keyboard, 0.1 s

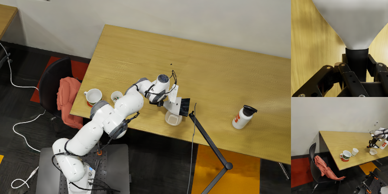R 105 1785 857, 1 100 0, -23 0 -97, 36. Camera 1928, 0 89 45, 100 0 0

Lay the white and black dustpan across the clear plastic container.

> d5 f1 s8 e2 x36
